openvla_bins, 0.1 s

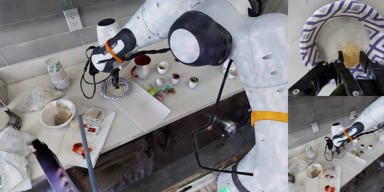R -141 -60 956, 0 64 77, -9 -77 63, 33. Camera 747, 0 -63 -78

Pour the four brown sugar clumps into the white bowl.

128 128 127 128 128 128 0
